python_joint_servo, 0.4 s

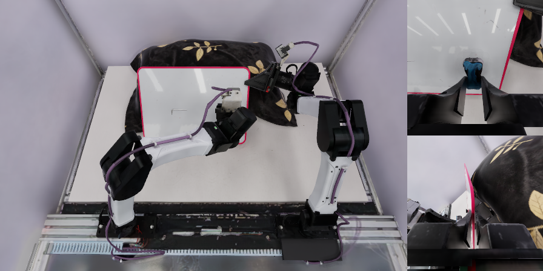R joints 1 121 74 58 -69 49, 474 -124 215, 33 94 8, 75 -21 -63, 7. L joints -57 110 80 -11 -48 -33, 357 -43 152, 90 -3 -44, -3 -100 0, 27. Camera -111 13 855, 49 3 -87, 1 -100 -3
right.servo_j([0.019, 2.119, 1.297, 1.021, -1.206, 0.860])
right.gripper.move(0.007)
left.servo_j([-1.003, 1.922, 1.399, -0.189, -0.839, -0.568])
left.gripper.move(0.027)

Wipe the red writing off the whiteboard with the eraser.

right.servo_j([0.019, 2.119, 1.297, 1.021, -1.208, 0.860])
right.gripper.move(0.002)
left.servo_j([-1.333, 1.670, 1.408, -0.716, -1.179, -0.942])
left.gripper.move(0.020)
